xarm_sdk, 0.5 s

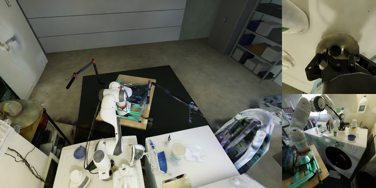R 698 126 18, -1 0 -100, -93 36 1, 66. Camera 948 446 1206, -69 -16 -71, -22 97 0
arm.set_servo_cartesian([697.6, 126.2, 17.6, 179.3, -0.3, -111.2])
arm.set_gripper_position(641)

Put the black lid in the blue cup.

arm.set_servo_cartesian([701.1, 126.5, 17.2, 180.0, 0.1, -111.2])
arm.set_gripper_position(82)
